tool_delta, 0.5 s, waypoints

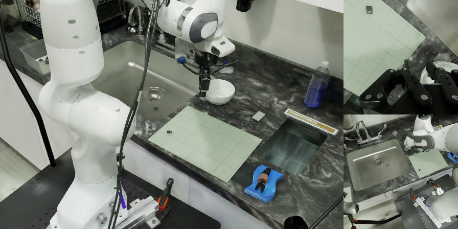R 110 733 1033, -3 100 -2, 1 2 100, 41. Camera 830, 1 63 78, 100 -1 0

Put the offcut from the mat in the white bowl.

R606391531498496506499
